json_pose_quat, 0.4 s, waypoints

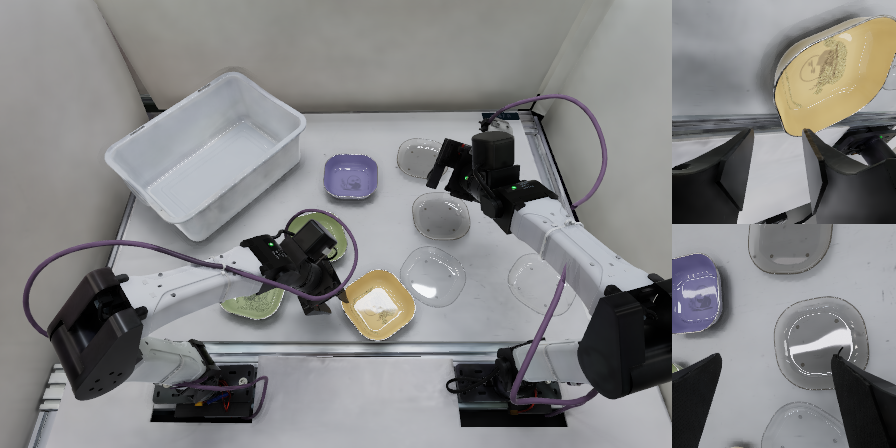R 384 -211 182, 80 6 -59, -14 -95 -29, 83. L 149 40 85, 17 -36 -92, 39 -83 39, 40. Camera -124 22 856, 51 2 -86, 0 -100 -2
{"right": {"position": [0.384, -0.211, 0.182], "rotation": [0.100, -0.883, 0.127, -0.441], "gripper": 0.083}, "left": {"position": [0.149, 0.040, 0.085], "rotation": [0.196, 0.957, 0.211, 0.043], "gripper": 0.040}}

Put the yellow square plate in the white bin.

{"left": {"position": [0.149, 0.016, 0.032], "rotation": [0.194, 0.958, 0.209, 0.042]}}
